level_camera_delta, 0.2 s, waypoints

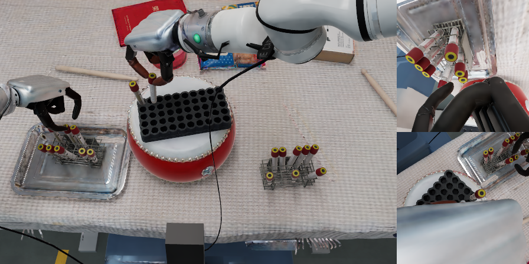R -95 489 408, -27 92 -30, -80 -4 59, 13, tips -12 96 117, -29 110 147, -27 73 82, -42 76 72, -57 80 60. L -292 624 400, 47 82 -31, 36 14 92, 28, tips 8 98 123, 28 123 146, 27 80 87, 42 86 73, 58 86 61. Camera 722, -1 86 51, 100 2 0

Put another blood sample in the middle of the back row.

R497498499500499501487i500500500 L501500500500500500507t500500499
